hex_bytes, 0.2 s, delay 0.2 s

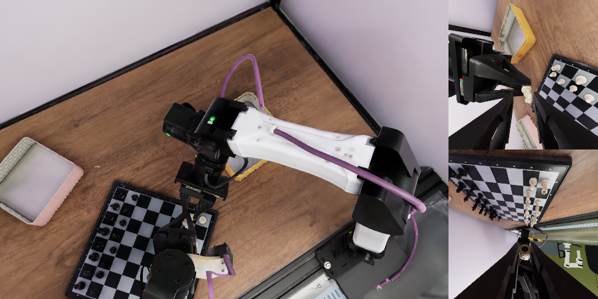R -60 598 83, -34 71 -62, 94 18 -30, 17. L -66 579 56, 12 64 76, 1 77 -64, 29. Camera 750, 1 94 34, 100 -2 0

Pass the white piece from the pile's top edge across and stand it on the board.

800800800800800800E0A8017F6802807804807A50
